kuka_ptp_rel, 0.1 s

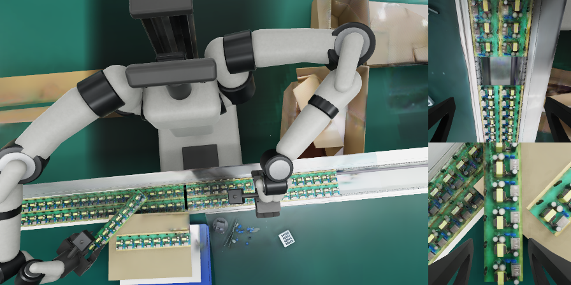R joints -84 53 -98 -50 39 -64 -90, 414 -328 83, -32 35 -88, 74 68 0, 54. L joints -113 79 -104 -134 18 40 -66, 312 209 116, 0 1 -100, -100 1 0, 89. Torso joints 394. Base. Camera 270 63 919, -16 2 -99, 9 100 0

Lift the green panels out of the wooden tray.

R: PTP_REL {A1 0.01, A2 -0.14, A3 -0.16, A4 0.00, A5 -0.65, A6 0.00, A7 0.79}
R: GRIP(53.9)
